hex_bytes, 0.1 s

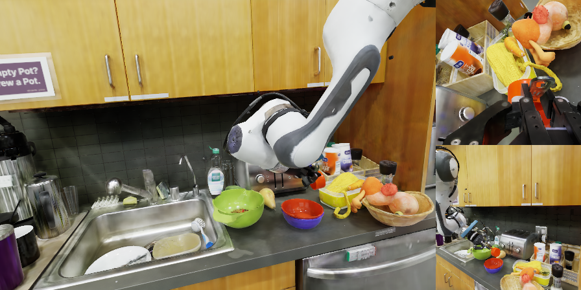R 292 253 673, 76 46 46, 10 62 -78, 17. Camera 450, -2 20 98, 100 8 0

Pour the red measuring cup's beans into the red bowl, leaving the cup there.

7E87FC7EB86984D785FFF
